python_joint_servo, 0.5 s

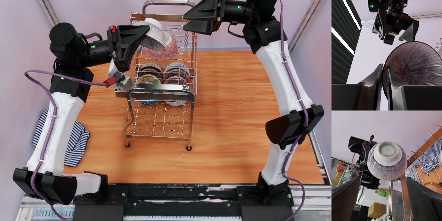R joints 18 109 128 -12 -66 67, 360 -10 518, 10 99 5, 50 -1 -87, 74. L joints -11 72 86 0 69 87, 299 102 533, 17 -98 9, 17 -6 -98, 7. Camera -189 30 962, 51 3 -86, 1 -100 -3
right.servo_j([0.313, 1.898, 2.238, -0.203, -1.151, 1.169])
right.gripper.move(0.074)
left.servo_j([-0.189, 1.257, 1.493, 0.005, 1.201, 1.512])
left.gripper.move(0.007)

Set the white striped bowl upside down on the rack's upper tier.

right.servo_j([0.312, 1.899, 2.237, -0.199, -1.169, 1.163])
right.gripper.move(0.075)
left.servo_j([-0.261, 1.287, 1.535, -0.066, 1.134, 1.616])
left.gripper.move(0.000)
